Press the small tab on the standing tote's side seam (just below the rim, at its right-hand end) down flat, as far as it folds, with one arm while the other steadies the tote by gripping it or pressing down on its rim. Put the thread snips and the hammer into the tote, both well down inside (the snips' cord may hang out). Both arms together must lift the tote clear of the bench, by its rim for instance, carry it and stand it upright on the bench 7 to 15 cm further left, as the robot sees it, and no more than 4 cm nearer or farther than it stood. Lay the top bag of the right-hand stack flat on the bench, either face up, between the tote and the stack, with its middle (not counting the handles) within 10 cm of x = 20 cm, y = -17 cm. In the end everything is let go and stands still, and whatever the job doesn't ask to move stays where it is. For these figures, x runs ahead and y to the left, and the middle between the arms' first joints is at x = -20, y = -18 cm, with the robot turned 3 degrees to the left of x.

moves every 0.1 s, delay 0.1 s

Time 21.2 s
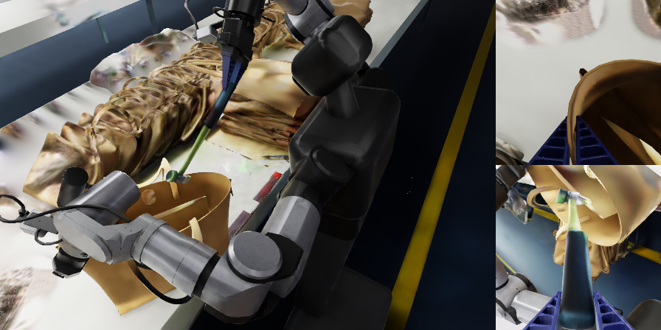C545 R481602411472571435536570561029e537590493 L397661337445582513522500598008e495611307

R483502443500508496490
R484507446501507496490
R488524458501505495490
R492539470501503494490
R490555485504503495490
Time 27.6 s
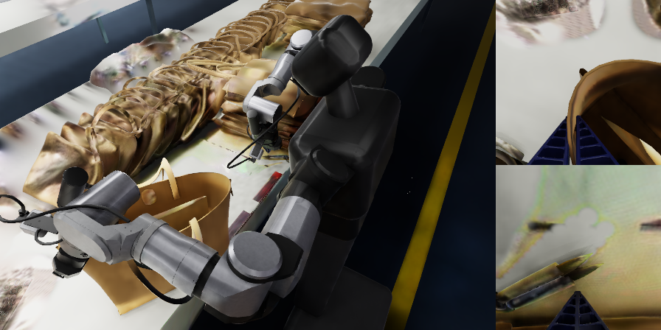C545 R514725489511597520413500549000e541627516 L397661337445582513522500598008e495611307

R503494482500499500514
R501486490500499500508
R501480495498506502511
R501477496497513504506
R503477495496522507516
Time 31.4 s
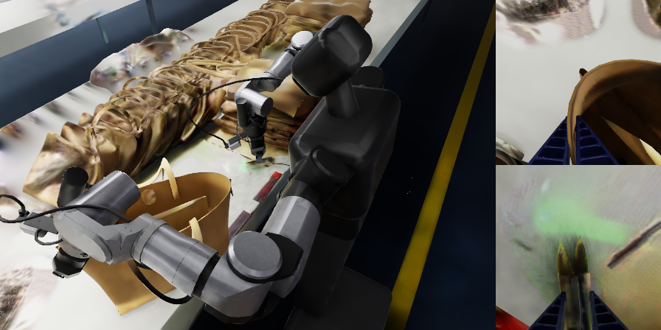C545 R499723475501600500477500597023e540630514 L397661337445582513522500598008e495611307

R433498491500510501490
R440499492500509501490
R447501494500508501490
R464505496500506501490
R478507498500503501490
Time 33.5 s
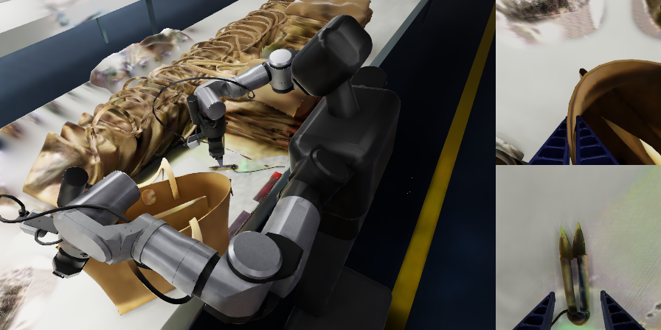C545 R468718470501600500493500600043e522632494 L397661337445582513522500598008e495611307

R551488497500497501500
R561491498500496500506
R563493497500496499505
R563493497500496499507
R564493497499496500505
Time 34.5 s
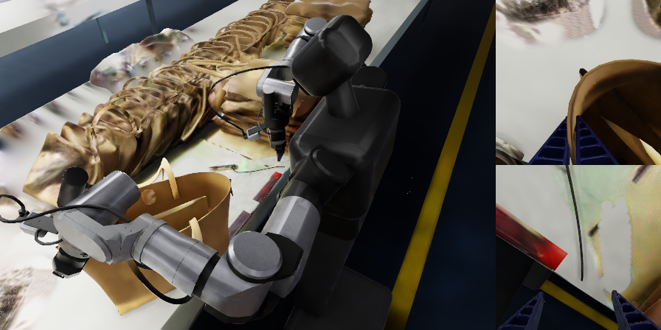C545 R521708469500600500487500599061e550619520 L397661337445582513522500598008e495611307

R503500499
hold
hold
R501510501500499500487
R501519503500498500487
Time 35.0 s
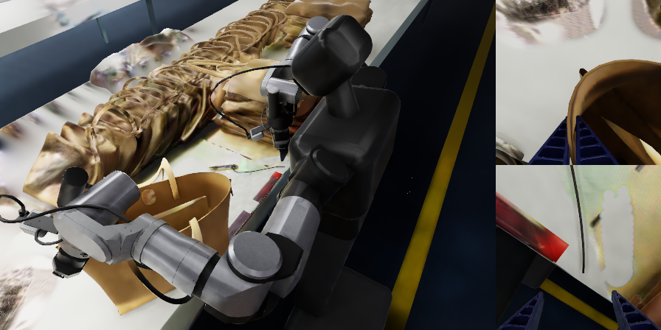C545 R523709469500600500486500599058e551620521 L397661337445582513522500598008e495611307

R504531504500498499473
R503539504500499499479
R504533501499500498486
R503524500499500499495
R501512500500500500473
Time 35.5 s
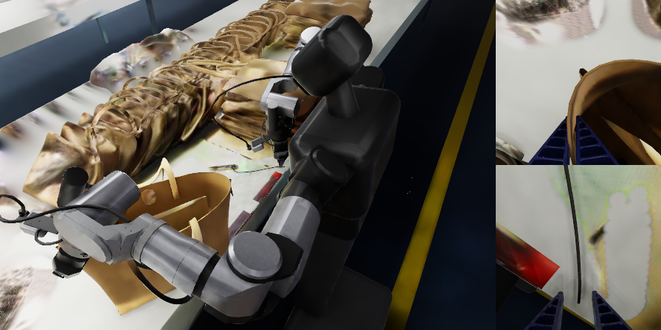C545 R523723471500600500484500599026e550628521 L397661337445582513522500598008e495611307

R502504500500500499475
R500500500500500500489
hold
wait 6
R494492500
R489484500500499501499
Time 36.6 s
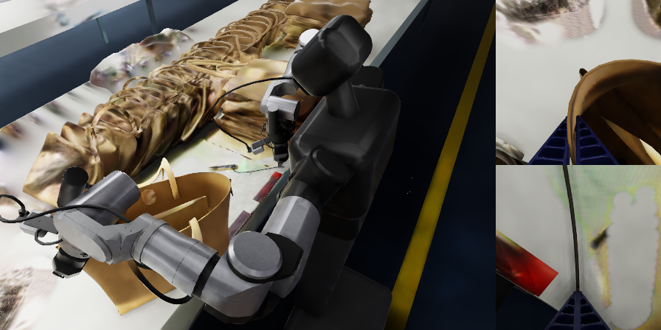C545 R523725470501600500484501599002e550629521 L397661337445582513522500598008e495611307

R475467501499498503499
R468455501498498503499
R459447502499498505499
R459445502499497505499
R457444501498497505499
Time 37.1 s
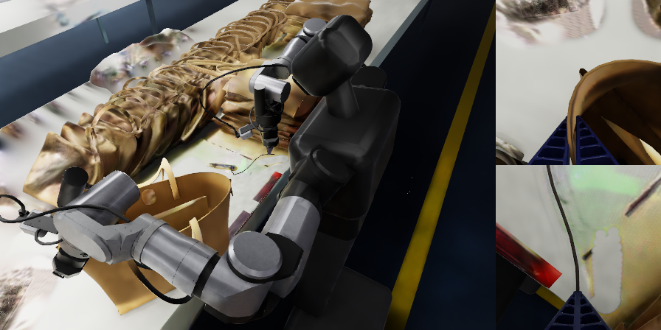C545 R510705471497600497479502598002e548619519 L397661337445582513522500598008e495611307

R457445501497496506499
R456446500496495507499
R455447499495494508499
R454448498494492510499
R455448498493491511499
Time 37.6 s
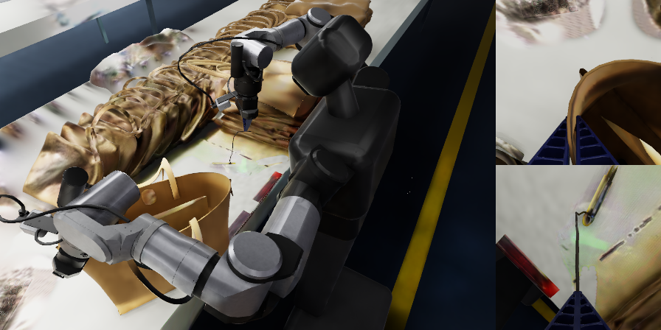C545 R488677471486598489468506595002e545609515 L397661337445582513522500598008e495611307

R462445491493491511499
R468442483493490512499
R478440474493489512499
R487440469493490511499
R495442463493490511499
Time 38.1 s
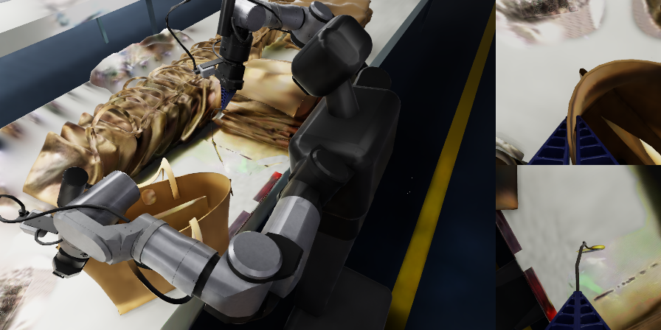C545 R472648463471592473449509586002e543602509 L397661337445582513522500598008e495611307

R501444460493490510499
R504445459494490510499
R504445459494491510499
R505445458494491510499e492489483
R506445458494490510499e490489480
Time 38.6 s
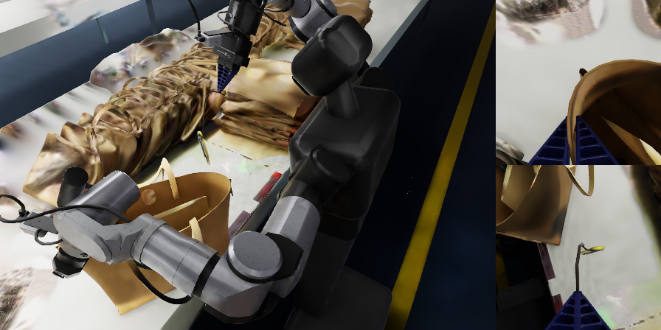C545 R473620442461581457434507575002e542594503 L397661337445582513522500598008e495611307

R506445457493490510499
R506445458494490510499
R506448460494491509499
R506450462494492508499
R504463472496494506499e487496474
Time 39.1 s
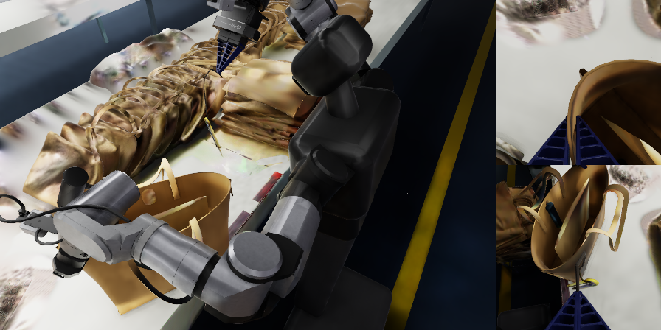C545 R476592422456569442421502562002e539587491 L397661337445582513522500598008e495611307

R504475480497495504499
R503487490498497502499
R503495496
hold
hold
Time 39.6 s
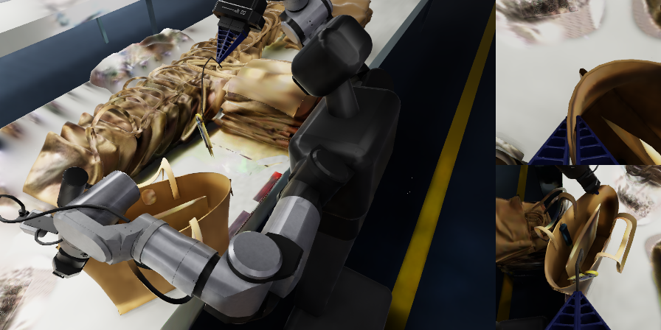C545 R478584415456565438418500557002e534586483 L397661337445582513522500598008e495611307

hold
hold
hold
hold
hold
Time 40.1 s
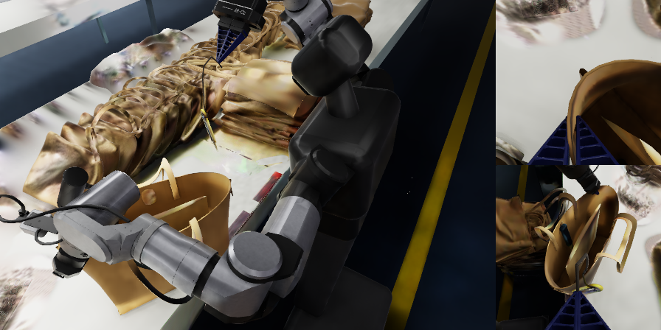C545 R478583415456565438418500557002e534586483 L397661337445582513522500598008e495611307

hold
hold
hold
hold
hold
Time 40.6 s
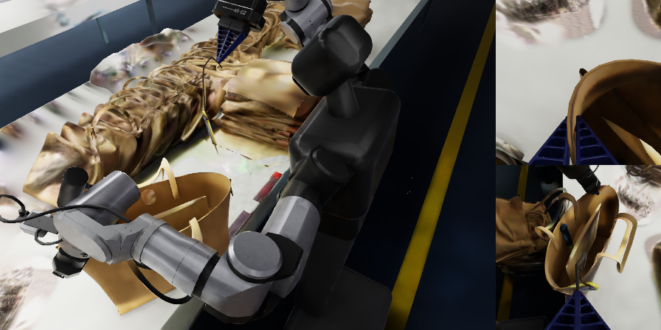C545 R478583415456565438418500557002e534586483 L397661337445582513522500598008e495611307

hold
hold
hold
hold
hold
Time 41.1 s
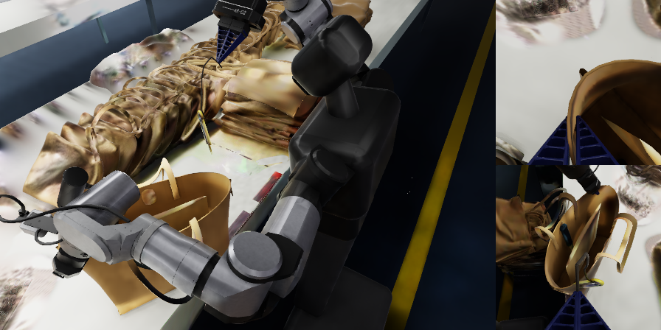C545 R478583415456565438418500557002e534586483 L397661337445582513522500598008e495611307

hold
hold
hold
hold
hold
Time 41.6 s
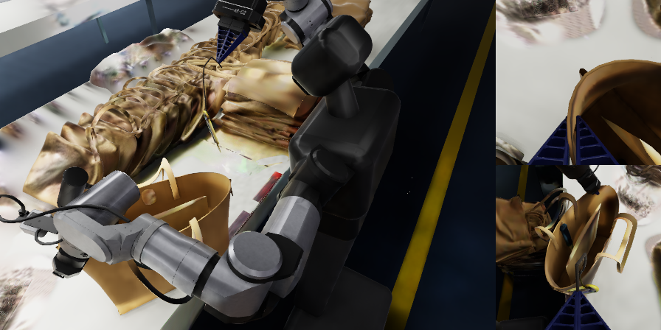C545 R478583415456565438418500557002e534586483 L397661337445582513522500598008e495611307

hold
hold
hold
hold
hold
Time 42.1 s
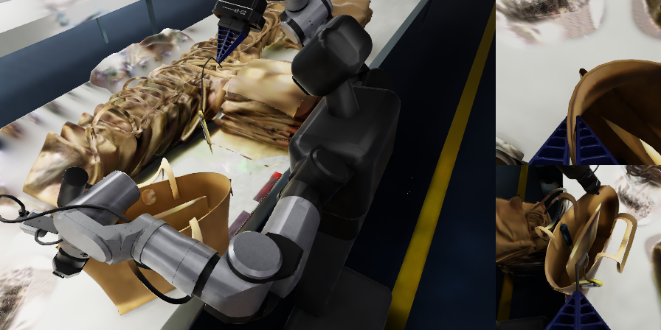C545 R478583415456565438418500557002e534586483 L397661337445582513522500598008e495611307

hold
hold
hold
hold
hold
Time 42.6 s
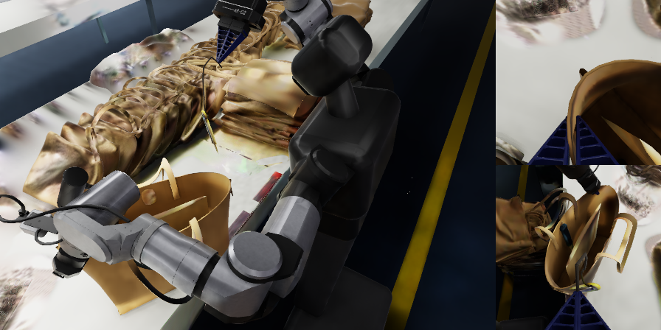C545 R478583415456565438418500557002e534586483 L397661337445582513522500598008e495611307

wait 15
R493501493498501501499
R487501485497501502499
R479504476496502503499
R472504469495503504499
R470506467495503504499
R470505467495503503499
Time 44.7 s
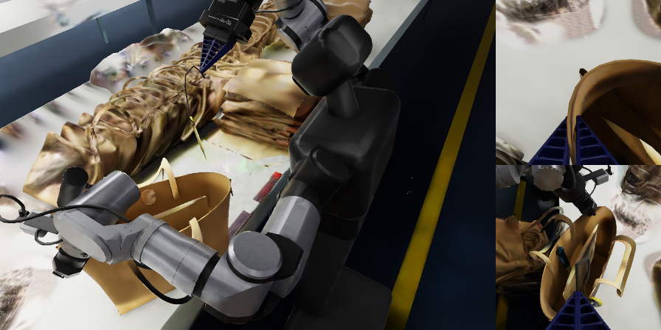C545 R468584403450557435420499560002e530588478 L397661337445582513522500598008e495611307

R475516474498503500499
R481525479502504498499e486512479
R490538491508504493499e488511479
R501547498511503488499
R500551504510508486499
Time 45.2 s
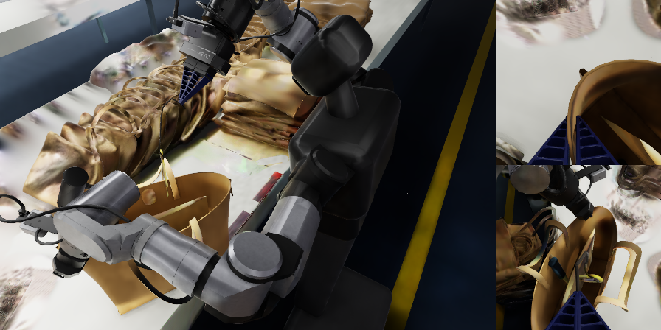C545 R459597393450563440424500565002e524593468 L397661337445582513522500598008e495611307

R500553502508511484499
R499546499499517483499
R498537497492523482499
R498532496489524483499
R498529495487525484499
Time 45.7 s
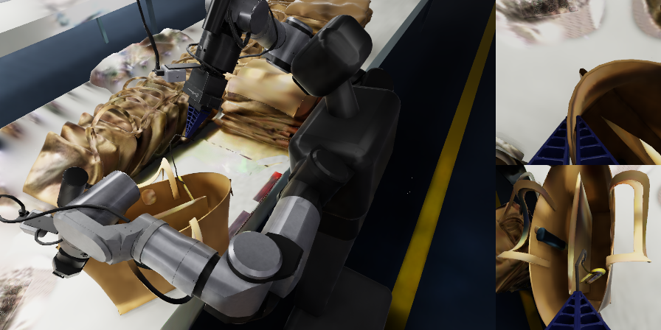C545 R459620392457577454450522584002e521598464 L397661337445582513522500598008e495611307

R497528495487526484499
R497527495487525484499
R498527494487525484499
R498528495487526484499
R498530494487525484499
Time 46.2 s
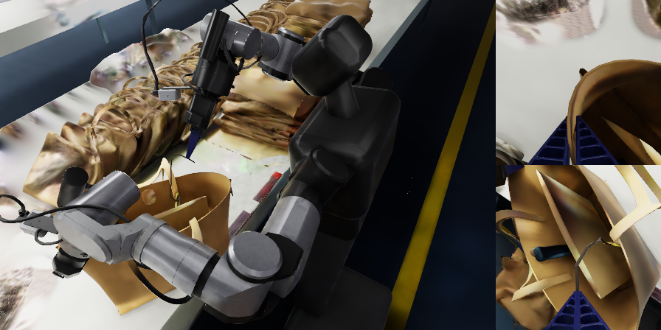C545 R457633389458579455506552585002e518606466 L397661337445582513522500598008e495611307

R498531493488524484499
R497535491490523484499
R497537489491522485499
R496539488492521485499
R496540487493519485499
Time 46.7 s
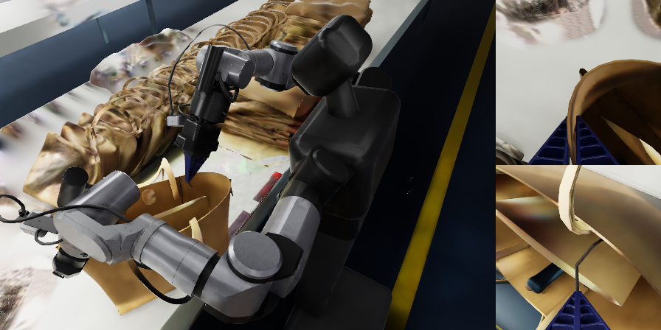C545 R456650384462582456557558559002e515614467 L397661337445582513522500598008e495611307

R496532491495515488499e498506491
R497523494497511491499e499500494
R497511499500506496515
R499507501501502499515
R500504501501500500510
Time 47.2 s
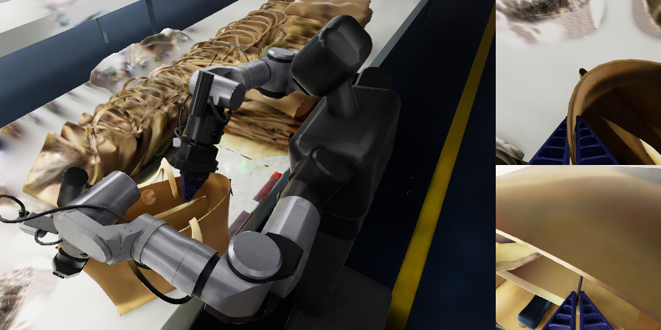C545 R454661379467584458576551542010e514617463 L397661337445582513522500598008e495611307

hold
hold
hold
hold
hold
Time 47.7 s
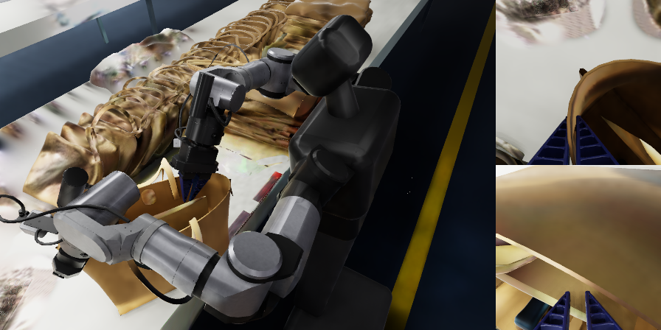C545 R454662380467585459575550542016e514618463 L397661337445582513522500598008e495611307

hold
hold
hold
R503491504498500501500
R506481508496500502500
